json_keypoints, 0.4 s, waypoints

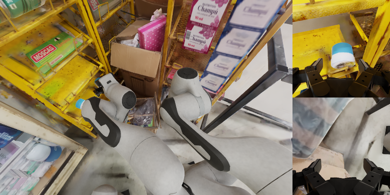R 325 -222 314, -1 -1 -100, -100 -2 1, 85. L 611 107 376, 80 35 -50, 40 -92 0, 73. Camera 93 16 952, 50 -18 -84, -34 -94 0
{"right": {"points": [325.7, -221.2, 433.6, 377.3, -220.6, 313.2, 272.4, -223.2, 313.9]}, "left": {"points": [515.3, 65.7, 435.7, 629.2, 64.9, 375.8, 592.3, 150.0, 376.2]}}

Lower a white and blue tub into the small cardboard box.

{"right": {"points": [325.7, -221.2, 433.6, 377.4, -220.7, 313.2, 272.4, -223.2, 313.9]}, "left": {"points": [538.7, 73.9, 421.7, 652.6, 72.9, 361.9, 615.8, 158.2, 362.4]}}
